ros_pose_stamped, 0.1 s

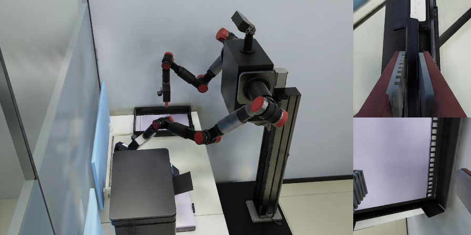R 356 -407 174, -1 -26 -96, -3 -96 26, 69. L 563 -53 97, 43 -41 -81, -69 -72 0, 9. Camera 491 1562 1398, -8 -82 -56, -99 10 0
right_pose: {position: {x: 0.3562, y: -0.4068, z: 0.1739}, orientation: {x: 0.991, y: -0.016, z: -0.001, w: 0.132}}
right_gripper: {position: 0.0693}
left_pose: {position: {x: 0.5630, y: -0.0526, z: 0.0970}, orientation: {x: 0.882, y: -0.354, z: 0.288, w: 0.114}}
left_gripper: {position: 0.0095}

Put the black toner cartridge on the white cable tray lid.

right_pose: {position: {x: 0.3546, y: -0.4073, z: 0.1713}, orientation: {x: 0.991, y: -0.015, z: -0.003, w: 0.130}}
right_gripper: {position: 0.0697}
left_pose: {position: {x: 0.5636, y: -0.0536, z: 0.0973}, orientation: {x: 0.882, y: -0.352, z: 0.290, w: 0.116}}
left_gripper: {position: 0.0000}
